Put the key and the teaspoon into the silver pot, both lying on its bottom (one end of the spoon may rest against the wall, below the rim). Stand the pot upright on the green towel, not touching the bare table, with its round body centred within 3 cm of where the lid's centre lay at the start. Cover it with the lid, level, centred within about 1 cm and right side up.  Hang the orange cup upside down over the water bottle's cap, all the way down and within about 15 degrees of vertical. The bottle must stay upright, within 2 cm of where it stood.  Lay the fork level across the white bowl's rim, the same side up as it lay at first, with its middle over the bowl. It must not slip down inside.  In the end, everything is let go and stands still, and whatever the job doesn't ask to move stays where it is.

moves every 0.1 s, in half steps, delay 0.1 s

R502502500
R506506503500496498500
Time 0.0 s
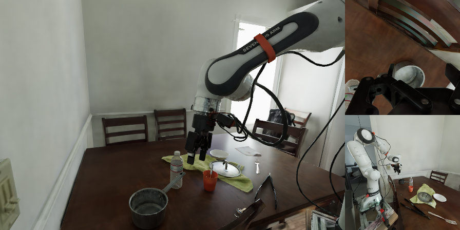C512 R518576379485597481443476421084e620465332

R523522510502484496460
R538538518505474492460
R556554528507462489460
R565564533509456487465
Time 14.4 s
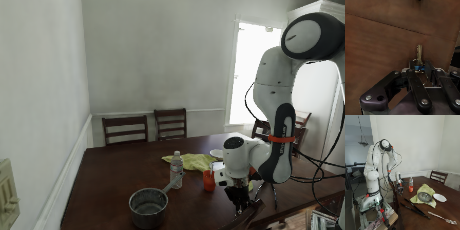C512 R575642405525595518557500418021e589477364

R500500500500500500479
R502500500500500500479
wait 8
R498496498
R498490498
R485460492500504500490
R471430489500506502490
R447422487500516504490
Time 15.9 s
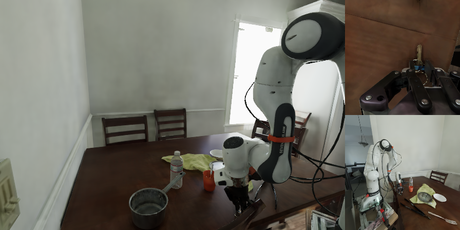C512 R574642405525595517556501417021e590476363

R435420483500524504490
R429430483500530504490
R427442483500532504490
R421450486498532504490
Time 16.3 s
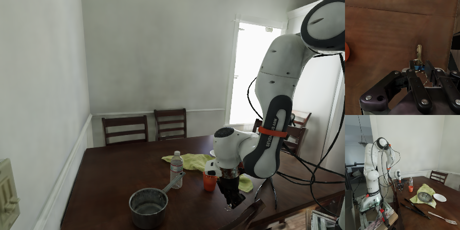C512 R562633403522596515543504410021e593472357

R419454488498534504490
R415456489498538504490
R413456489499540506490
R413458487497540506490
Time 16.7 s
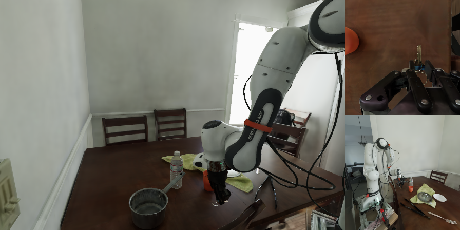C512 R549628403520597511527506404021e593472354

R413460485497540506490
R411462483496540504490
R409466483496542504490
R407470483496542504490
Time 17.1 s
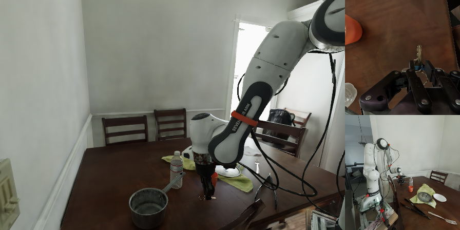C512 R535622402516598509507508401021e591472353

R405474484495542506490
R405476484493542505490
R405478482493540505490
R403478482494540503490
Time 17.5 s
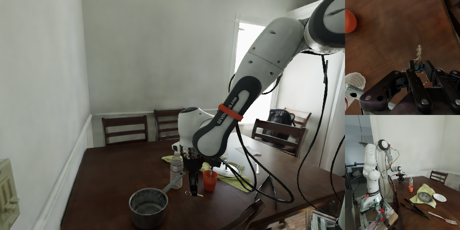C512 R521618401512599506485508401021e588473352

R403478482494540503490
R402480480493542505490
R399482482493542505490
R399484482491542505490
